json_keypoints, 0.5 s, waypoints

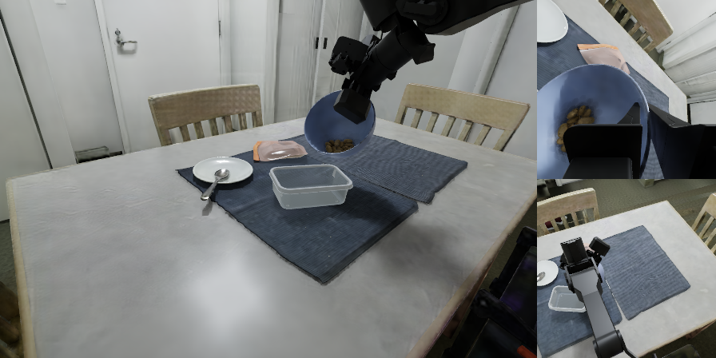R 574 -46 192, 73 -26 -63, 28 -73 62, 5. Camera 198 500 315, 66 -59 -46, -65 -76 5
{"arm": {"points": [486.1, -14.5, 268.2, 570.4, -36.7, 184.7, 577.3, -54.8, 200.2]}}

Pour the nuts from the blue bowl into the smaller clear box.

{"arm": {"points": [481.9, 34.8, 264.8, 576.6, 10.6, 194.4, 584.2, 1.6, 210.6]}}
